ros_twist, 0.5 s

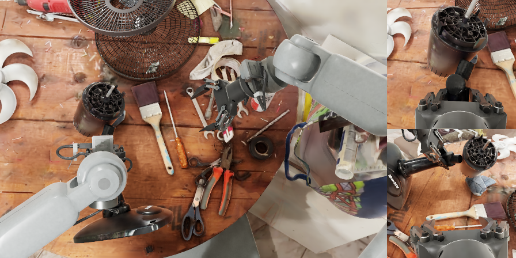R 480 -140 180, 3 69 -72, 100 -3 0, 89. L 473 105 136, 49 7 -87, -18 -97 -17, 41. Camera 162 -40 1202, 27 -8 -96, -28 -96 0

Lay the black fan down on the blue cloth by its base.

right_twist: {linear: {x: 0.000, y: 0.000, z: 0.000}, angular: {x: 0.00, y: 0.00, z: 0.00}}
right_gripper: {position: 0.089}
left_twist: {linear: {x: 0.006, y: 0.000, z: -0.007}, angular: {x: 0.01, y: 0.04, z: 0.02}}
left_gripper: {position: 0.000}
